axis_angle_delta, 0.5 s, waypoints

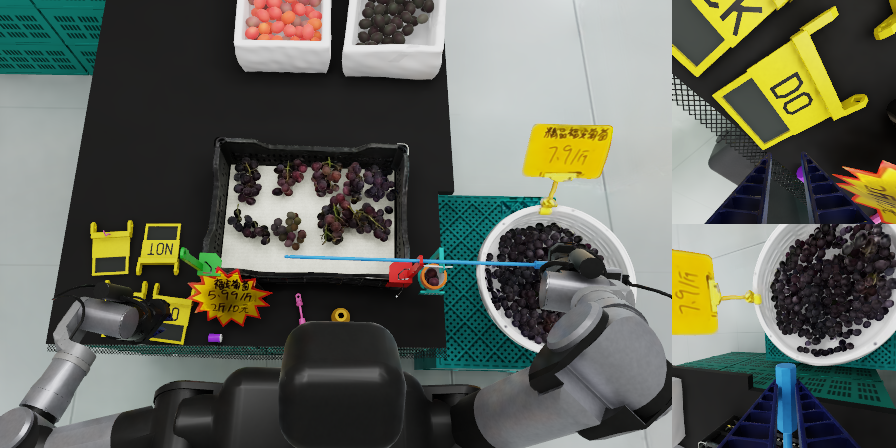R 319 -503 318, 38 -32 -87, -91 2 -40, 17. L 208 411 81, 9 -12 -99, 79 -59 14, 29. Camera 79 -8 1394, 29 -1 -96, 1 -100 2

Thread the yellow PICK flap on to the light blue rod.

right position: 0.3 6.4 0.0; rotation: 0.01 1.00 0.04 11.8; gripper: 0.0
left position: 6.3 11.3 -0.2; rotation: 0.11 0.07 0.99 31.8; gripper: 2.8
